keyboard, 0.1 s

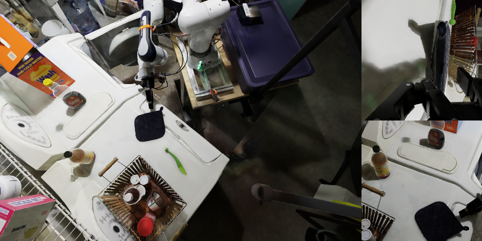R -170 919 344, 13 28 -95, 5 -96 -28, 36. Camera 930, 0 96 27, 100 0 0

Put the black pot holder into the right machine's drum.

-
